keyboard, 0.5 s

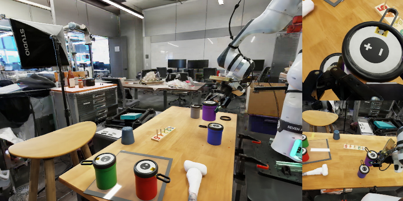R 328 253 832, -64 72 -28, -40 0 92, 75. Camera 426, 0 23 97, 100 1 0

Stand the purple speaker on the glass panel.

> a49 f1 s37 q9 x40
